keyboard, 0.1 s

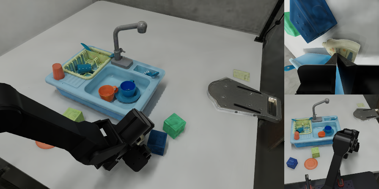R -26 528 302, 23 77 59, -69 56 -46, 0. Camera 569, 1 73 68, 100 -2 0

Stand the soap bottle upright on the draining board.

> a1 s1
